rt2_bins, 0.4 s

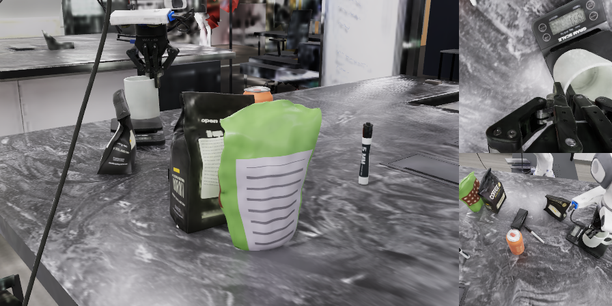R 617 164 137, 2 -2 -100, -51 86 -3, 7. Camera -184 -829 354, 70 65 -30, 68 -73 0

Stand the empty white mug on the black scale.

0 129 132 118 128 129 128 254
